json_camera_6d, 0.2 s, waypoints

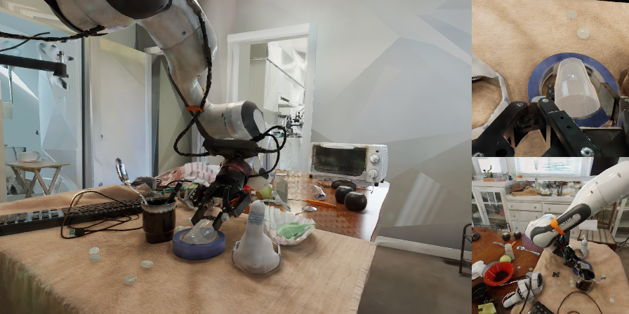R -64 141 560, -39 64 -66, -88 -7 46, 47. Camera 244, 3 -100 -9
{"arm": {"position": [-0.064, 0.141, 0.560], "rotation": [-0.254, -0.764, -0.594, -0.883, -0.067, 0.464], "gripper": 0.047}}

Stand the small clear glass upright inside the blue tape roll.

{"arm": {"position": [-0.064, 0.105, 0.554], "rotation": [-0.283, -0.713, -0.642, -0.883, -0.067, 0.464], "gripper": 0.007}}
